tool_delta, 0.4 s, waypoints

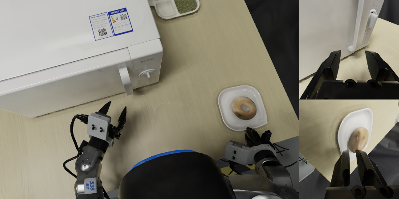R 292 644 65, 3 73 68, -4 -68 73, 11. L -91 588 127, 32 29 90, 94 -4 -33, 43. Camera 708, 0 97 25, 100 0 0

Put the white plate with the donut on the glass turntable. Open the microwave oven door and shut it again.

R500491500499498495501 L502507509501504502499
